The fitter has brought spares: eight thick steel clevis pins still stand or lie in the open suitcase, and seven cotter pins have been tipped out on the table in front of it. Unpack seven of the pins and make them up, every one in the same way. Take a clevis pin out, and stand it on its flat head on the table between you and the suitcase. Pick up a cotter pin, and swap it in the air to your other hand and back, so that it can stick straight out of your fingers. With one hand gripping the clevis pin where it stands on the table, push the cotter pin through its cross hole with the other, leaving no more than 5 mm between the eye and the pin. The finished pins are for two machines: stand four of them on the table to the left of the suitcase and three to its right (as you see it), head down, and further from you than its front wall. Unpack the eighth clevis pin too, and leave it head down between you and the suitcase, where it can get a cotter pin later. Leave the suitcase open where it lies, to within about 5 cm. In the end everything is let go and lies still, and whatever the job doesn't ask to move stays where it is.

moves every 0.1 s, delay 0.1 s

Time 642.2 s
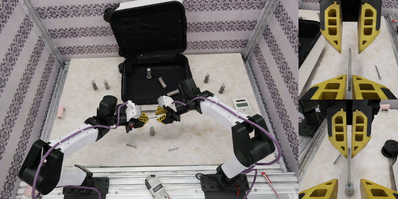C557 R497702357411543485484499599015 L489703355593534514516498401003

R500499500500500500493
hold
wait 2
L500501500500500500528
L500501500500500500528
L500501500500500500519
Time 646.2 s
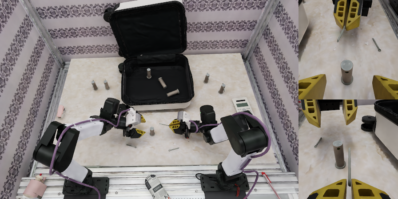C557 R513727358405526517518500598003 L485722354590543499501498400051

hold
hold
hold
hold
hold
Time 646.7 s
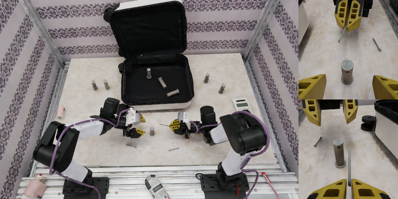C557 R513727358405525518518499598003 L485722355590543500501498400051

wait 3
R499501498 L504506501
R498502498500498499498 L508513502
R497503497500498498498 L511517503
R496503497500497498498 L513516503
R495504497500497497498 L514512502503499500500
R495504497500497497498 L513511502503498500500
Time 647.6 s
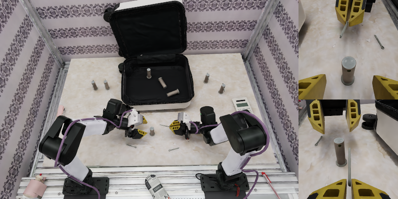C557 R513728357405526517518500598003 L487727355590543498500496400051

R494503498500496497498 L510510502502497500500
R492502498501496497498 L508511501502497500500
R491501499502496497498 L507510500501497501500
R491499501502497497498 L507511498
R491498503503498497498 L507511497
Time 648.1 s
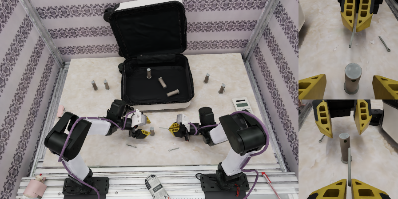C557 R512730355405529514515503599003 L490729357590543499500498400051

R491498505503498497498 L506511498
R491497506504499498498 L504509498
R492496507504499498498 L502507498
R492497507504500498498 L501505498
R492497507504500498498 L501505497
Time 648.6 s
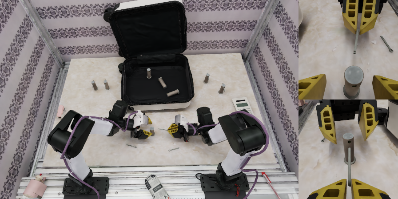C557 R511731354405530512513503599003 L492731357590543499500497400051

R493497507503500498498 L501506497
R493496508503500499498 L500505496
R494496508504501499498 L499504498500499501460
R494496508503501499498 L499502499500499500460
R494496508503501499498 L500501500500500500469
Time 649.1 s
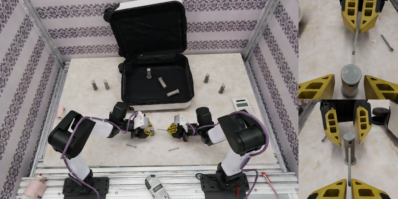C557 R510731354405530511513503599003 L492732356590544500502498400025

R494496508503500499498 L500501500500500500481
R495496507503500499498 L500500500500500500481
R498498505 L500500500500500500481
L500504500500500501490
L500507500500500503490
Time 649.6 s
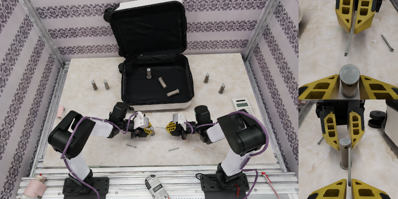C557 R509730356406530513513500599003 L492732356590543501502498400020

L500507500
L499507500
L499507500
L499507500
L499507500
